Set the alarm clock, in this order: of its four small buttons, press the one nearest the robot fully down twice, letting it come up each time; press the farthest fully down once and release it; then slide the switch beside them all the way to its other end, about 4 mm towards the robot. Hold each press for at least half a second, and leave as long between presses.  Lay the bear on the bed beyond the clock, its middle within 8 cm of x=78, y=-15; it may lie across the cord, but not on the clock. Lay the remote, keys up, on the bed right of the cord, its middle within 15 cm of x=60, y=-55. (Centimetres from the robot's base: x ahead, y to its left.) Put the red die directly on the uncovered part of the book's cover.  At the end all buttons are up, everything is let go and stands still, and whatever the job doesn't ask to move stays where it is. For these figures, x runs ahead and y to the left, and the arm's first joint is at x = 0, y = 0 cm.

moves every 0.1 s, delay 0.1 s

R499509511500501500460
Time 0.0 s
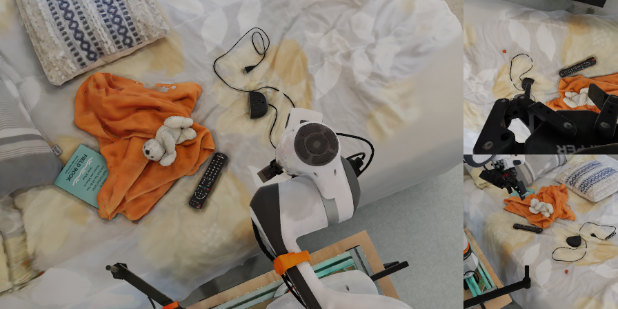C572 R534742322499598522416511447088e571683194

R499518521501502500460
R498535541502506500460
R498550557503509499460
R500560568503513498460
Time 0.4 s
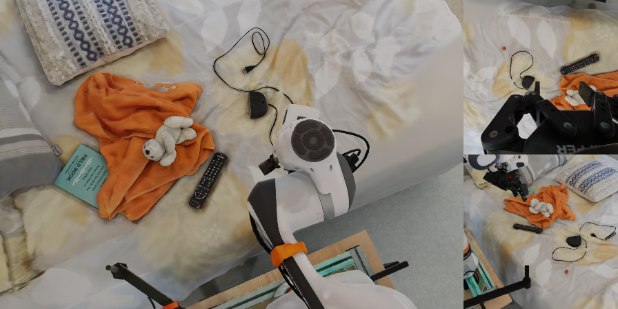C572 R532750332498597525414511451049e567677203

R501566573503515497460
R501567575503517497460
R500567576503517497466
R499565577504518497477
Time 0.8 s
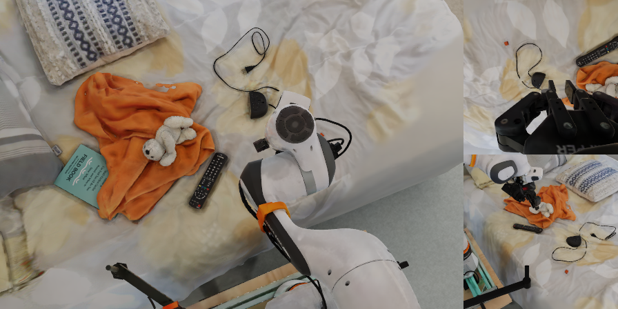C572 R532770352504596529407514465008e558668226

R498564579504518497487
R496566579505518497500
R495567580505518498500
R494569579505518499500
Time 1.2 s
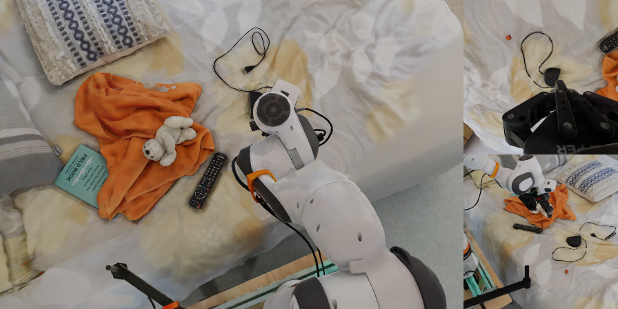C572 R532786369512594532404518480000e550667251

R494570579505517499500
R494572578505516500500
R495573578505514500500
R496572574504511500500
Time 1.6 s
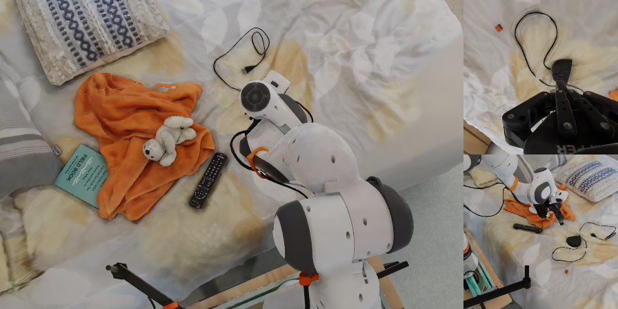C572 R530806388517593533402519497000e545676279

R495570569504508499500
R495558557503505499500
R495547546503503499500
R496528532
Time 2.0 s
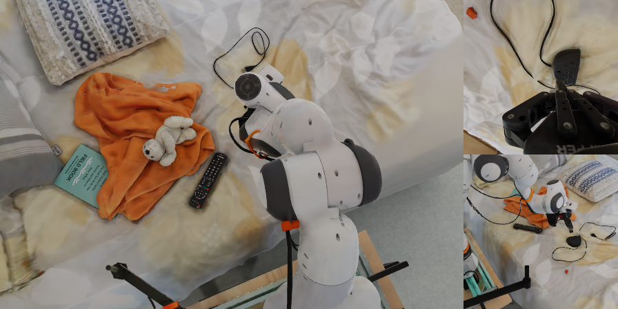C572 R529826403520593532402519504000e541690298

R498513522
R499502514
R500497509
R501497506
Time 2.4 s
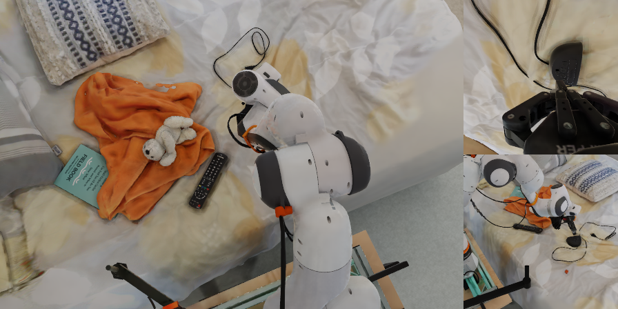C572 R529828407520592533402519504000e539695302

R501498504
R501499502
hold
hold
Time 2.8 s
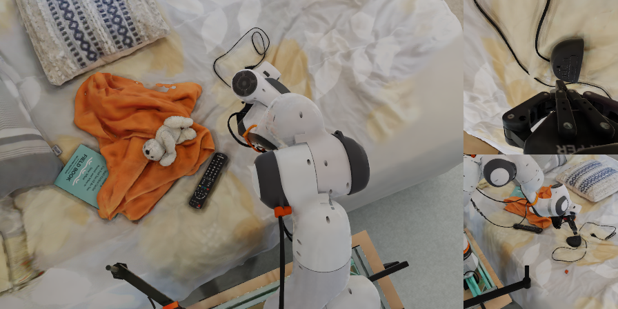C572 R529828408521592534402520505000e539695302

hold
hold
R499514500498498500500
R497526500496497500500
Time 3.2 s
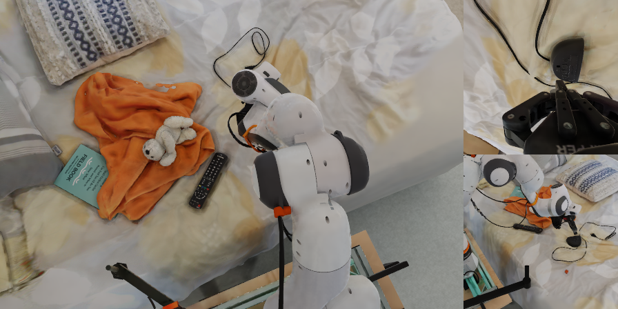C572 R529828408521592534402520505000e539696303

R497532500496497500500
R496534501497496500500
R496527502498497500500
R497520503499497500500
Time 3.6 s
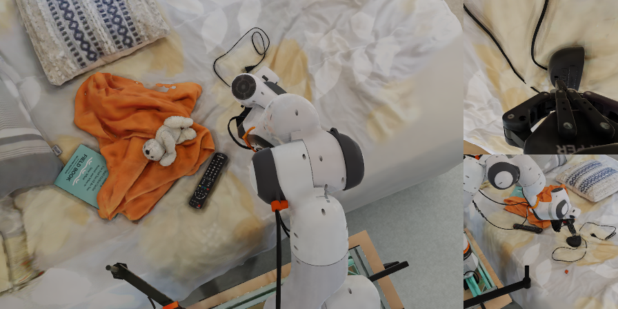C572 R528838407520593532402520503000e538700306

R499510503
R500503503
R500500502
R500498502
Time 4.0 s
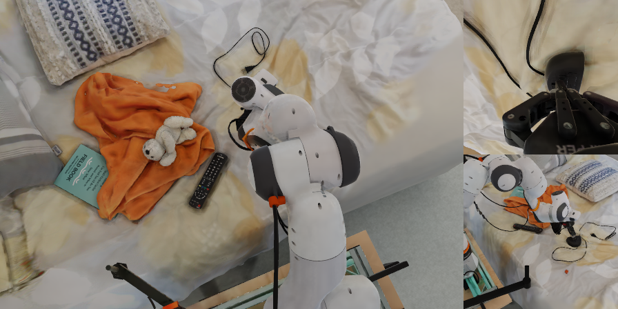C572 R528840407520593532402520502000e537702308

hold
hold
hold
hold
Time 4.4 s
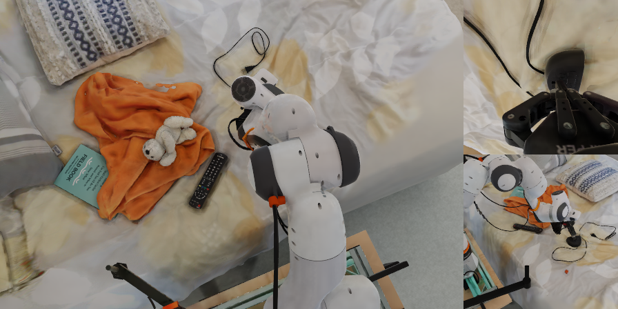C572 R528840408520593532402520502000e537702308

hold
R501504499
R501507499
R501510498
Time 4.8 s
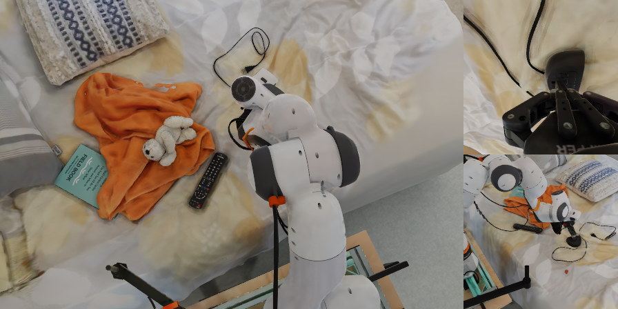C572 R528840407520593532402521501000e537702308

R500511498
R499508499
R499505500
R499504499
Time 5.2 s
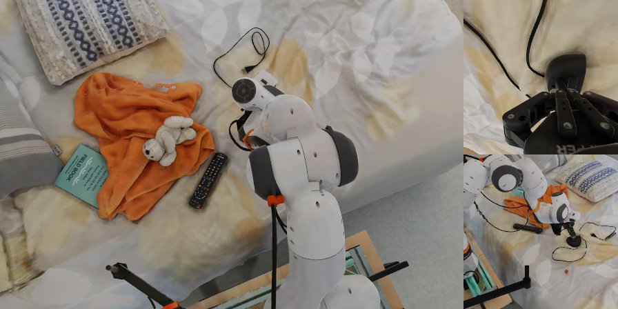C572 R528842407520593532402521500000e537703308

R499504499
R499504499
R499504499
R499504499
R499504499
R499504499
R499504499
R499497500
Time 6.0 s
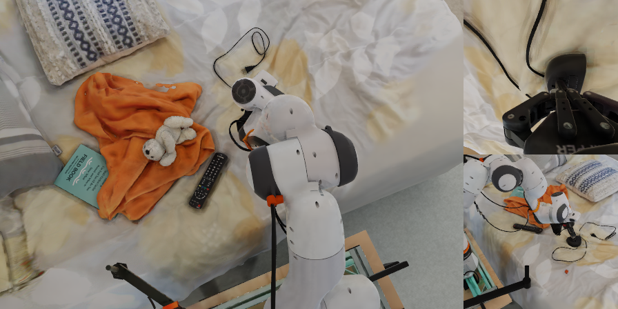C572 R528842407520593532402521501000e537703308

R499490501
R500490501
R500490501
R500490501
R500490501
R500491500
R500491500
R501492499
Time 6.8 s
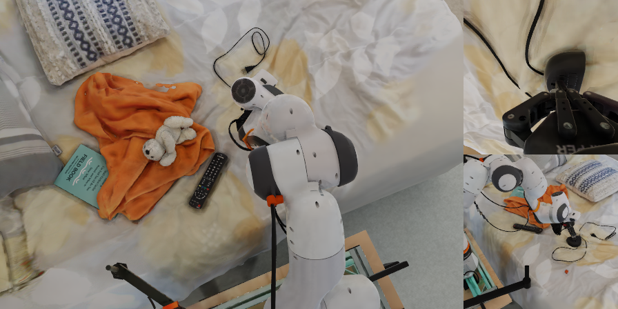C572 R527841408519592533402520501000e537703308

R502493498
R503498497
R503505496
R502510495
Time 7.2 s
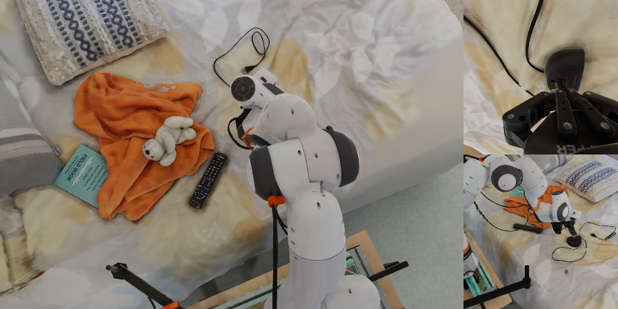C572 R528840408520593532402520502000e537703308

R501512494
R501512494
R501510496
R500509497
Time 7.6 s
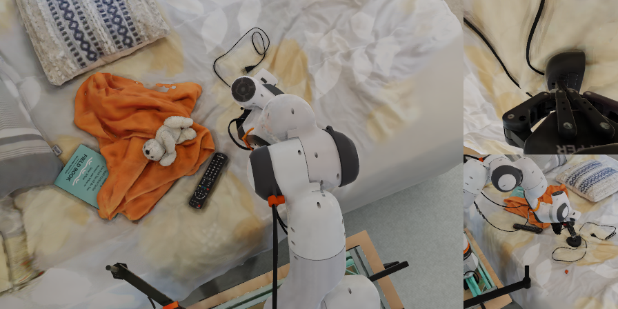C572 R528841407520593532402520501000e537703308

R500508498
R500508498
R500508498
R500507498
R500505500
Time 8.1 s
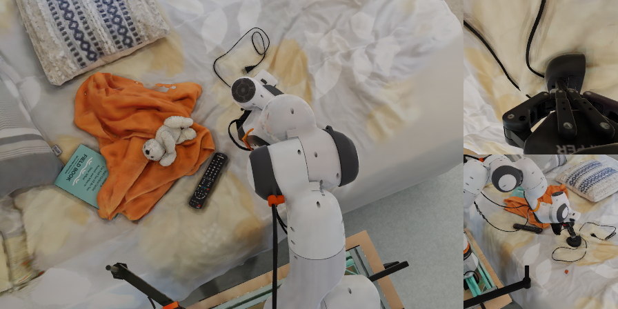C572 R528842407520593531402521501000e537703308

R499504500
R499504500
R499497500
R499490502
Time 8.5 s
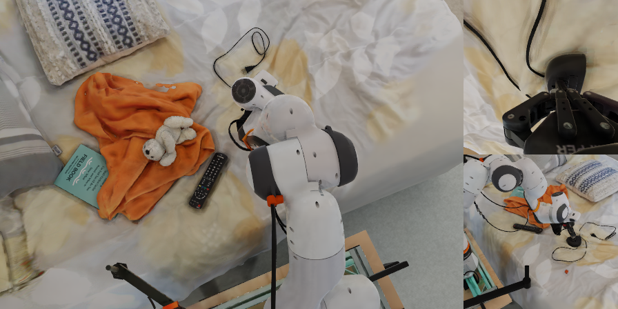C572 R528842407520593532402521501000e537703308

R499486503
R499483503
R499482510
R498481516
R498483525
R498487532
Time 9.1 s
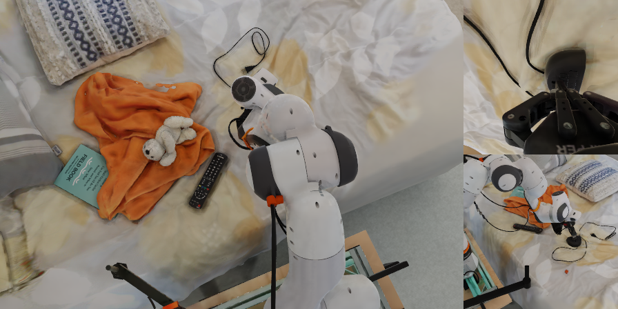C572 R527839411519592533402520501000e537704309

R498493532
R499500530
R499505522
R499506516
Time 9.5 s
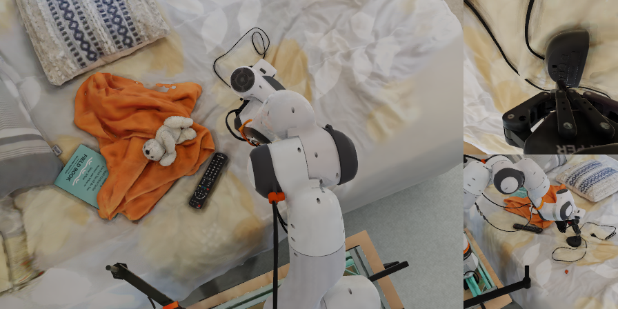C572 R527840417520592533402521501000e537707310

R499505511
R499502508
R499498507
R499495507
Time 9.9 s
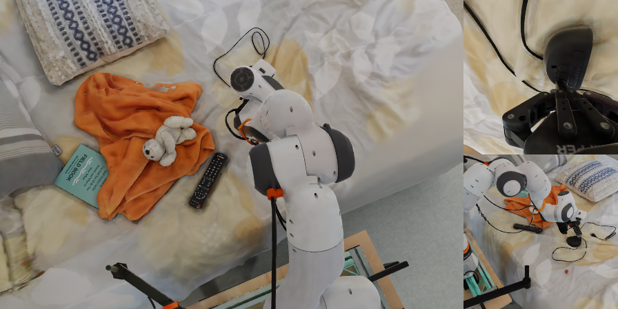C572 R527843417520592533402521500000e537709312

R500494506
R500494506
R500495505
R500496503
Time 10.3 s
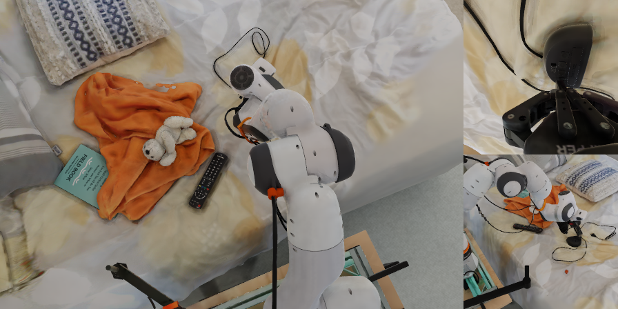C572 R527842419520593532402520501000e538710312

R500498501
hold
hold
hold
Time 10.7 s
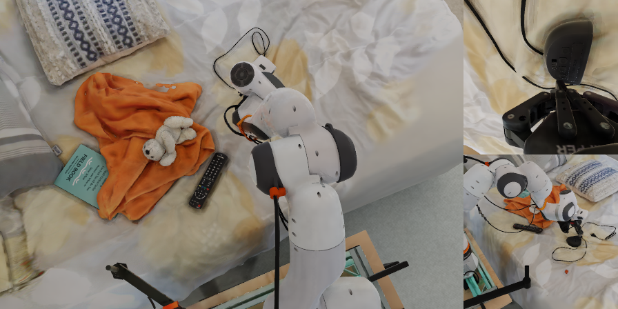C572 R527841419520593532402520501000e538710312

R500504499
R500508499501501499500
R500510498
R500510499
R500506501
R500504501
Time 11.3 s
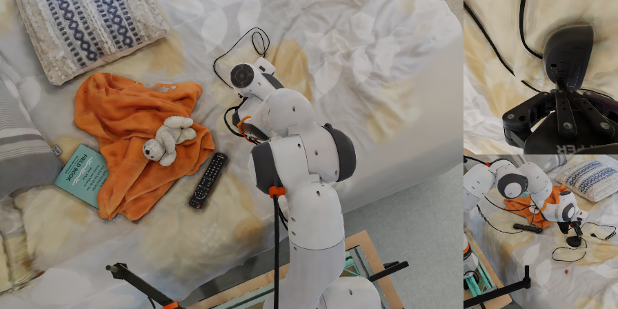C572 R527843418520593531402521501000e538711313

R499504500
R500504500
R500504500
R499504500
R499504500
R499504500
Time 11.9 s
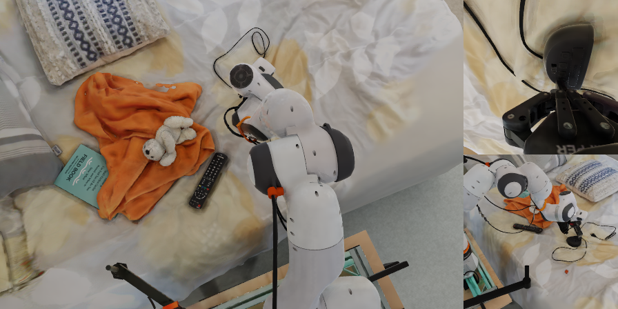C572 R527843419521592532402522502000e537711313

R499504500
R499504499
R500497500
R500490501
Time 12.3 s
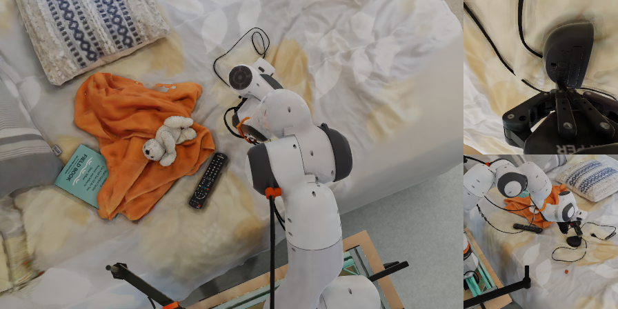C572 R527843419521592533402522502000e537711312

R500486501
R500483501
R502481498
R505479496
R508479491
R512479486
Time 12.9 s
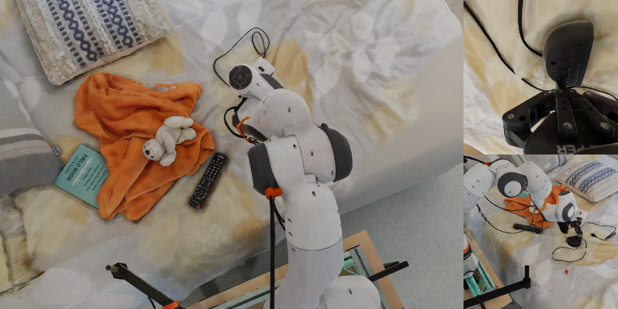C572 R527842419521592533402521502000e537710312

R513482484
R513484483
R510487486
R507488488
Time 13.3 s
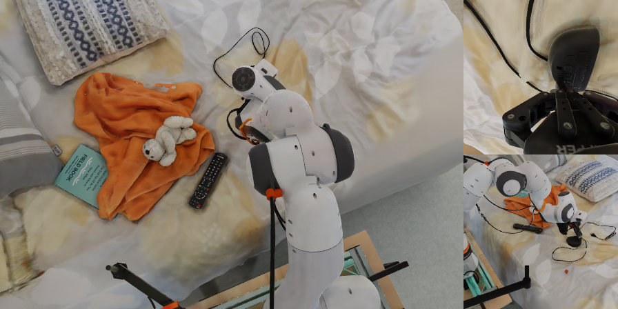C572 R530843416521592532402522502000e537709312

R504489491
R504490492
R504490492
R504490492
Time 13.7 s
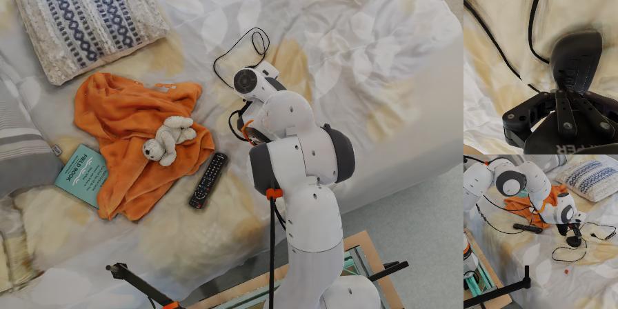C572 R530843416521592533402521502000e537709312

R503490492
R503490492
R503490492
R502490495
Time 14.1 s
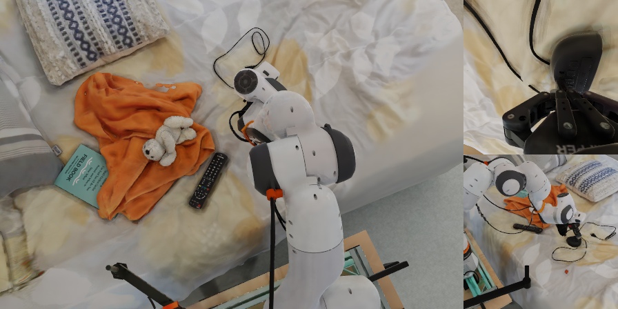C572 R531843415521592533402521502000e538708311

R502491497
R501493500
R501496501
R500499502
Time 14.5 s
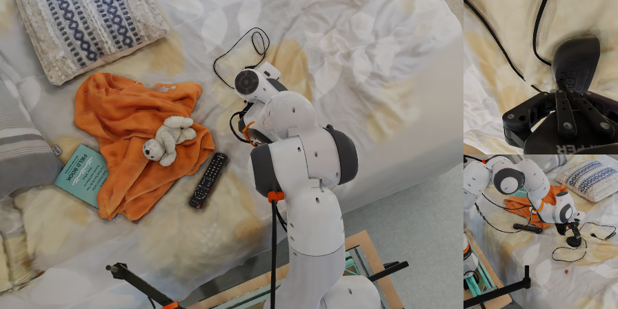C572 R531840414521592533402521502000e538706310

R500501502
R499502502
R499502502
R499502502
R499502502
R499502502
R499502502
R500502502
R500502502
R500502502
R500503502
R500505501499499499500
R500506501
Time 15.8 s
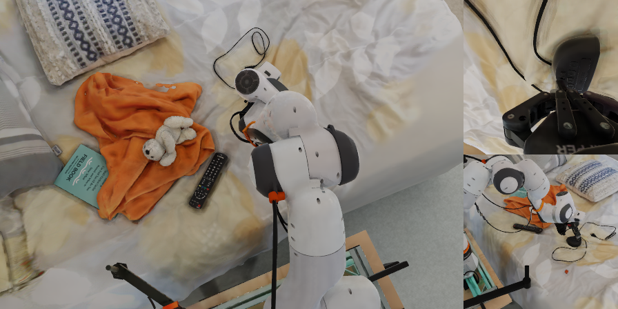C572 R531840414521592532402521502000e538706310

R500507501
R500508502
R500508502
R500506502
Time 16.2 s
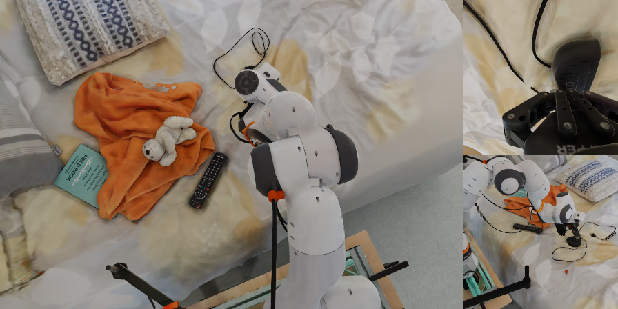C572 R531842414521592532402521502000e538707311

R500505501
R501505500
R501505500
R501504498
R501504496
R501504493
R501504491
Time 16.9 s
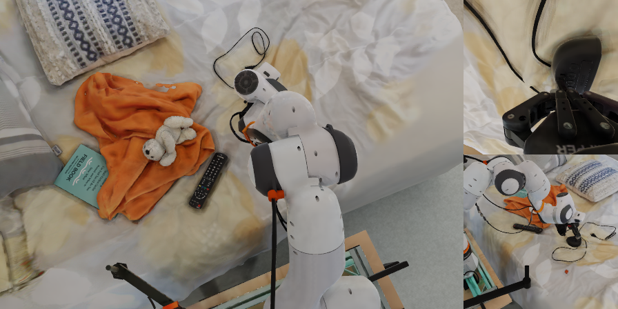C572 R531842414521592532402522501000e538707311

R501503489
R502503487
R502503485
R502503483
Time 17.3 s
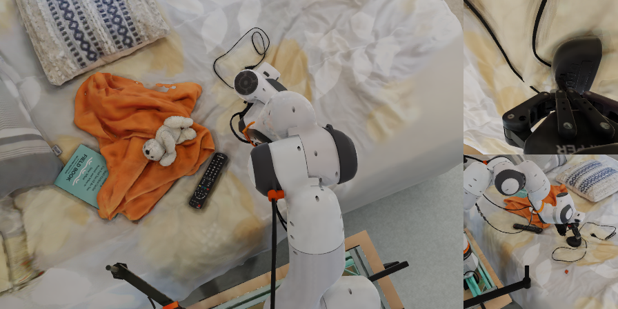C572 R531842414521592532402522500000e538707311

R502503483
R502503483
R502503483
R502503483
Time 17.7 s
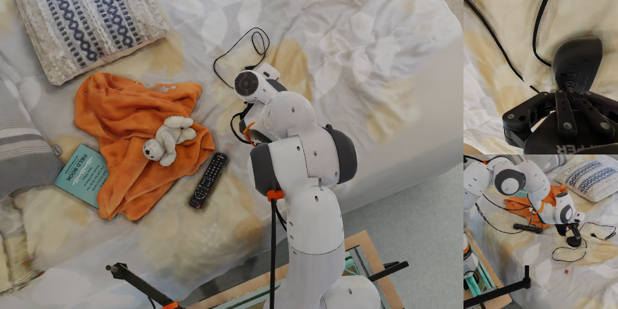C572 R531842414521592533402522500000e538707311

R502497483
R502491483
R502485484
R502480485
R501473489
R501466492
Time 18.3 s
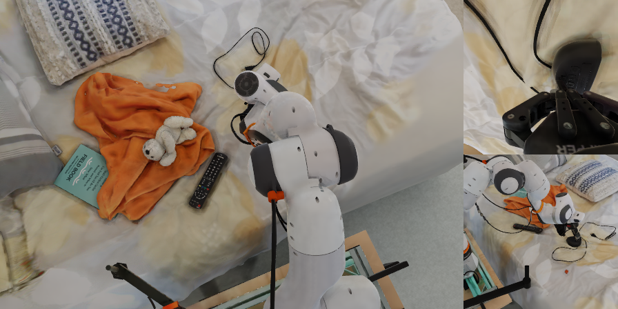C572 R531840413521592533403522500000e538705310

R500463493
R498464492
R498472489
R499480488
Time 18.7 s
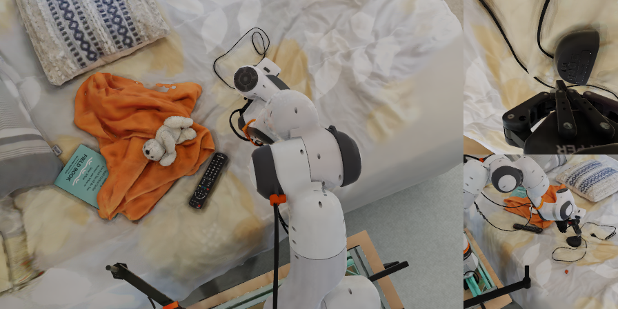C572 R531834415522592534403523501000e538702308

R500486487
R501489487
R501489488
R501488488
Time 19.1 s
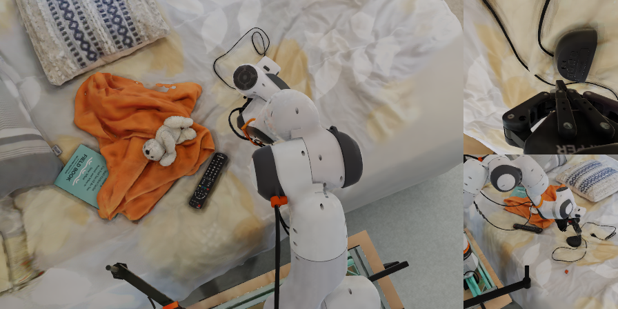C572 R531833414521592533403522501000e539700307

R500489490
R500491492
R500495495
R500499498
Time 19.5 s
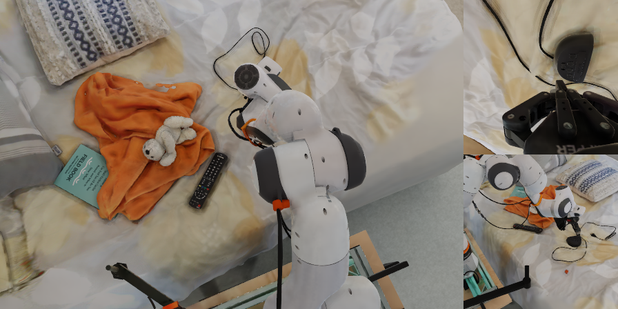C572 R531830412521592532402522501000e539698305

hold
R500503502
R500502503
R500502503
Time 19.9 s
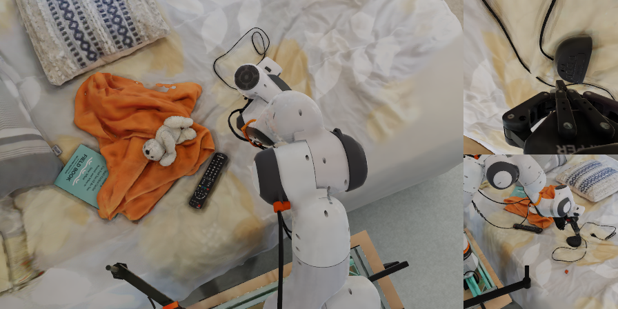C572 R531830411521593532402522501000e539698305

R500502503
R500502503
R500502503
R500502503
R499502503
R500512507
R500522511
R500527512500500501500
R500529513
R499523512
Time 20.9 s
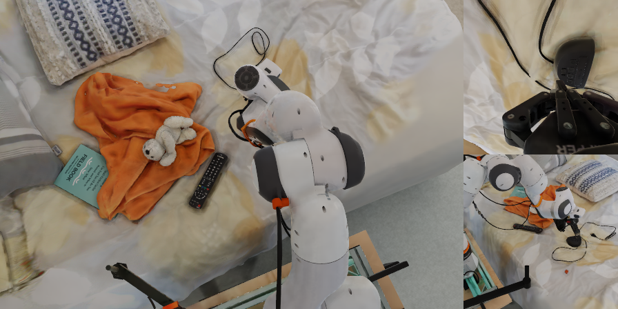C572 R532836411521593530402522501000e539701307

R498518510
R498510509
R498505508
R499502507
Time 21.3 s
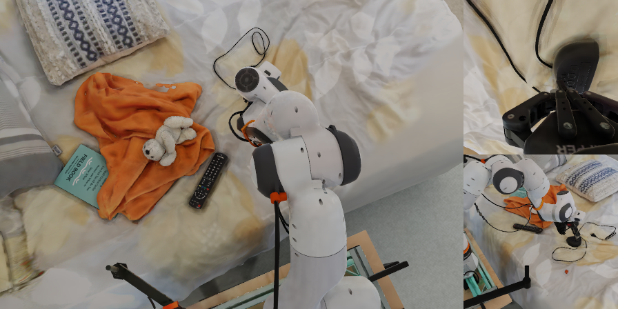C572 R531840412521593530402522501000e539705309

R499500507
R499500506
R499501505
R499502503
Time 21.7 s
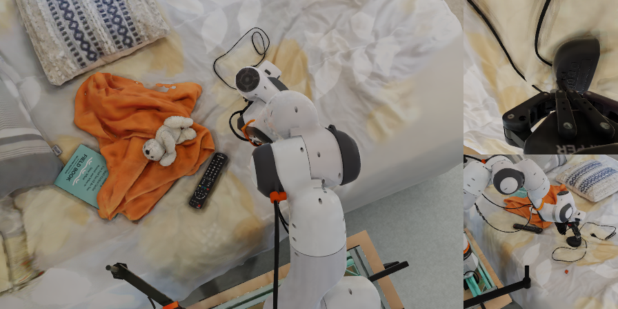C572 R531840414520593531402521501000e539705310

R499501501
hold
hold
hold
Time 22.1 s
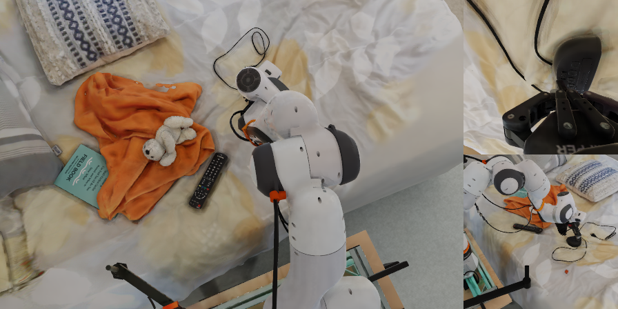C572 R531840414520593531402521501000e539706310

hold
hold
hold
hold
